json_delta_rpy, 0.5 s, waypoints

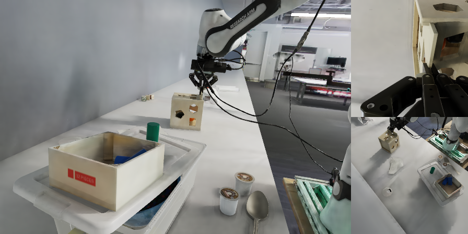R 498 -386 167, 8 -32 -94, 98 20 1, 4. Camera 354 611 341, 24 -93 -29, -96 -27 7

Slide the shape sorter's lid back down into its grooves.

{"arm": {"position": {"x": 4.6, "y": -5.7, "z": -7.7}, "rotation": {"roll": -0.3, "pitch": -0.9, "yaw": -0.2}, "grip": 0.00}}
